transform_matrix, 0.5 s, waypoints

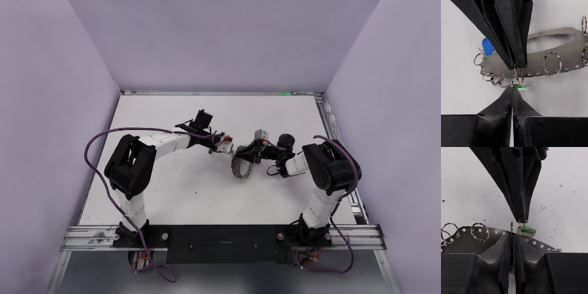R 311 -73 99, 16 99 -5, 99 -16 -1, 2. L 326 -34 100, -12 -87 -48, -88 32 -34, 3. Camera -110 11 854, 52 -1 -86, -1 -100 0
right matrix: 0.019 0.988 0.156 0.311 0.052 -0.157 0.986 -0.073 0.998 -0.011 -0.054 0.099; gripper: 0.002
left matrix: -0.452 -0.884 -0.123 0.326 -0.385 0.318 -0.866 -0.034 0.805 -0.344 -0.484 0.100; gripper: 0.003

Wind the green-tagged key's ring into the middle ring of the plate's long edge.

right matrix: 0.019 0.988 0.156 0.311 0.052 -0.157 0.986 -0.073 0.998 -0.010 -0.054 0.098; gripper: 0.000
left matrix: -0.447 -0.886 -0.124 0.321 -0.387 0.316 -0.866 -0.034 0.806 -0.340 -0.484 0.100; gripper: 0.000
